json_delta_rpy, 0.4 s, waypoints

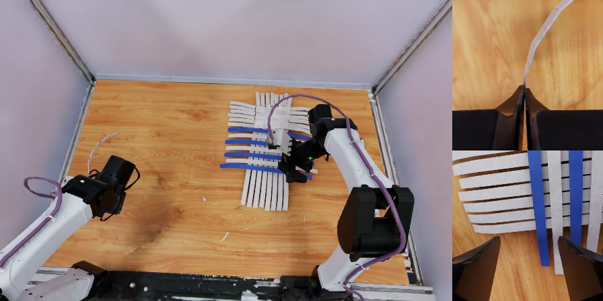R 340 -242 75, -2 49 -87, 96 -22 -15, 69. L 227 286 83, 21 46 -86, 97 -17 15, 1. Camera 49 -48 855, 41 1 -91, 2 -100 0

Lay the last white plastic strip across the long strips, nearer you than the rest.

{"right": {"position": {"x": -0.1, "y": 48.6, "z": 7.3}, "rotation": {"roll": 12.5, "pitch": -0.9, "yaw": -4.8}, "grip": 0.81}, "left": {"position": {"x": 42.9, "y": -15.2, "z": 4.2}, "rotation": {"roll": 11.8, "pitch": -8.6, "yaw": -20.4}, "grip": 0.00}}
